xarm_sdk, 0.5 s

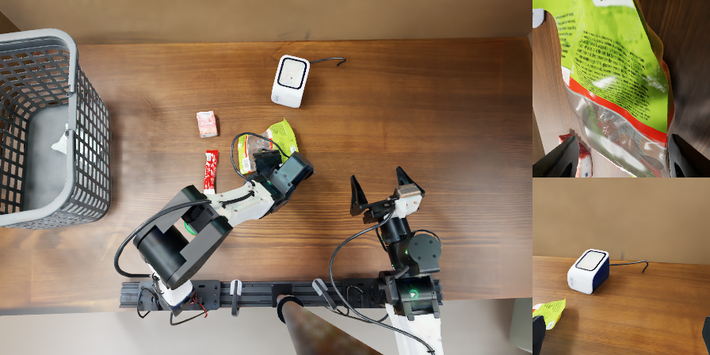R 245 -212 192, 98 18 -4, 18 -98 -3, 104. L 347 36 42, 71 13 -69, -68 -11 -73, 56. Camera 26 33 893, 30 0 -95, -1 -100 0
right.set_servo_cartesian([244.5, -212.3, 192.2, -143.6, -87.3, -25.8])
right.set_gripper_position(850)
left.set_servo_cartesian([347.5, 35.9, 42.1, -133.4, 0.8, -80.2])
left.set_gripper_position(457)

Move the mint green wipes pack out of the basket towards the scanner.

right.set_servo_cartesian([244.5, -212.3, 192.4, -142.5, -87.4, -27.0])
left.set_servo_cartesian([321.6, 61.2, 124.3, -130.5, -11.8, -77.7])
left.set_gripper_position(783)
